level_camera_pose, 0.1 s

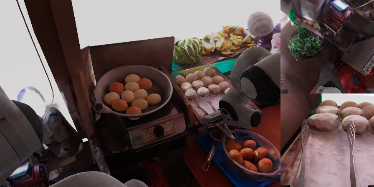R 382 936 872, -35 62 70, 89 0 45, 77. L -307 576 342, 1 100 0, 50 0 87, 78. Camera 983, 0 67 74, 100 0 0
R596734468465562570589500545077 L423644335501600500550500587078

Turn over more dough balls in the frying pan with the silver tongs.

R595735469465562570590501544078
